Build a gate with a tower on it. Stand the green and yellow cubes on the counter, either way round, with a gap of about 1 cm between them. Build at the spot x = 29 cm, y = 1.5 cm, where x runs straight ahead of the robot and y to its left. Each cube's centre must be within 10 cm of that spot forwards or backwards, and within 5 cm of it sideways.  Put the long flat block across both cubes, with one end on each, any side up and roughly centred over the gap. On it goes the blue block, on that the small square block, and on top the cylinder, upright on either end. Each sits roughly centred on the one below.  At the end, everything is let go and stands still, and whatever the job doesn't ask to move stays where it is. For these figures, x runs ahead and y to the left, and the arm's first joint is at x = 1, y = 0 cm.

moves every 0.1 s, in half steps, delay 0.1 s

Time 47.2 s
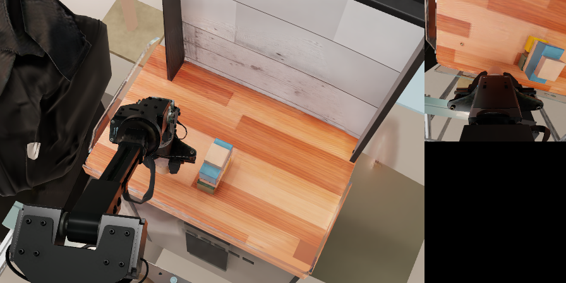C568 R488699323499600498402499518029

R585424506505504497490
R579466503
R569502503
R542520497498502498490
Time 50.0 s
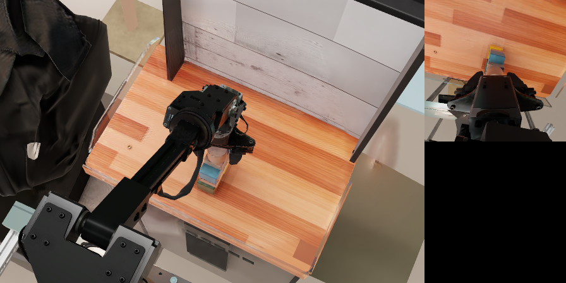C568 R503698323500600500402500519045

R500470502502500500514
R499450504502500500508
R501438506
R500430502
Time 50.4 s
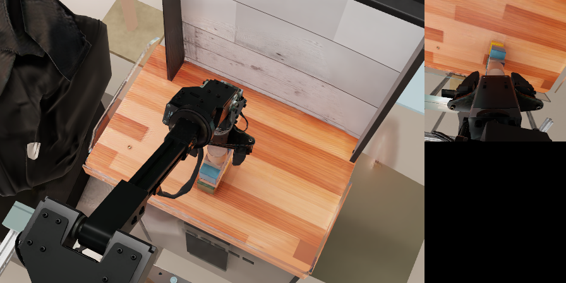C568 R503692323499600498402499519055

R497430493
R490442479
R486452470
R484472472502498498500
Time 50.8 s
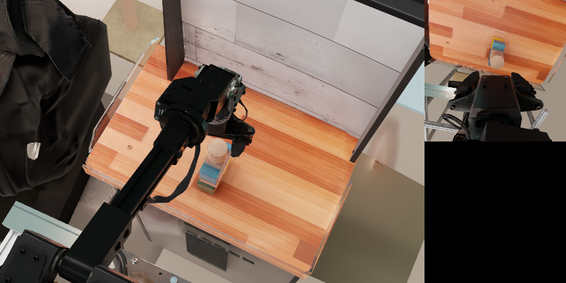C568 R501680320499600500402499519055

R484488478
R491496486
R495496495
R498496498
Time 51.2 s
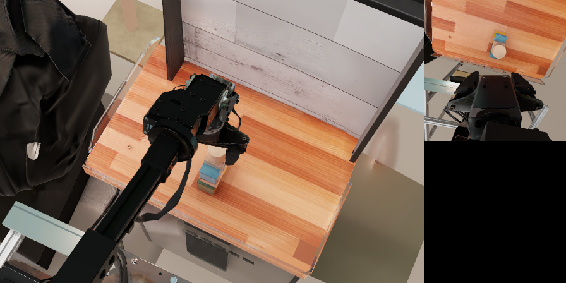C568 R500679317499600500402499519055

hold
hold
hold
hold
hold
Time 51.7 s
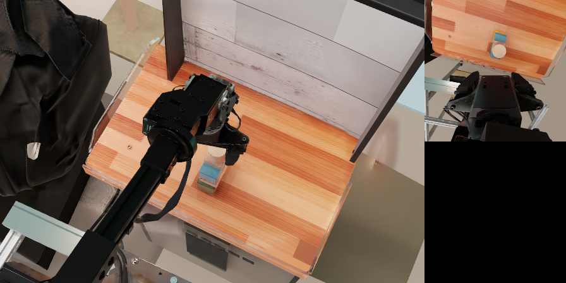C568 R500679317500600500402500519055

hold
hold
hold
hold
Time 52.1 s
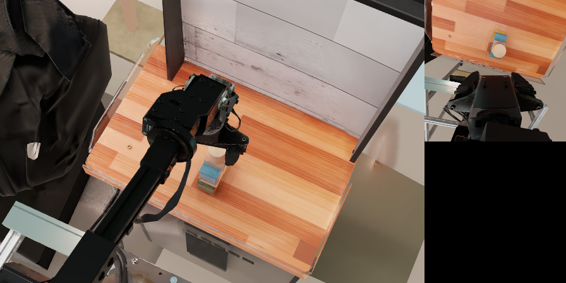C568 R500679317500600500402500519055

hold
hold
hold
hold
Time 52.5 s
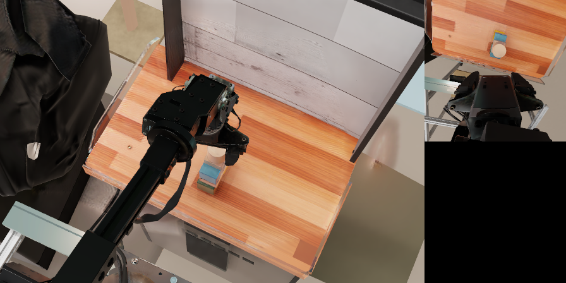C568 R500679317500600500402500519055

hold
hold
hold
hold
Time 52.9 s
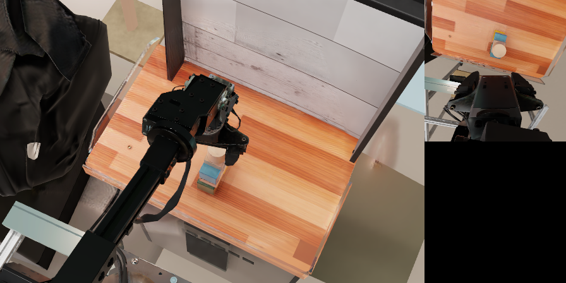C568 R500679317500600500402500519055

done
